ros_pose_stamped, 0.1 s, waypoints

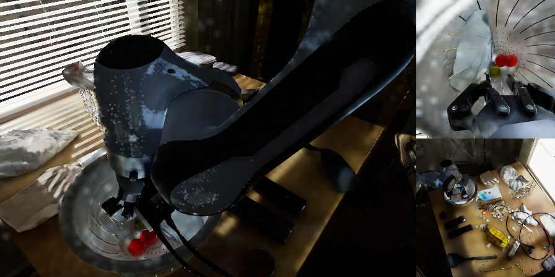R 679 197 75, 15 -9 -98, 44 90 -1, 43. Camera 477 476 529, 19 -74 -65, -97 -26 1
pose: {position: {x: 0.6790, y: 0.1973, z: 0.0749}, orientation: {x: 0.226, y: 0.970, z: -0.025, w: 0.086}}
gripper: {position: 0.0431}

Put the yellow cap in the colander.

pose: {position: {x: 0.6845, y: 0.1990, z: 0.0657}, orientation: {x: 0.238, y: 0.967, z: -0.022, w: 0.089}}
gripper: {position: 0.0428}
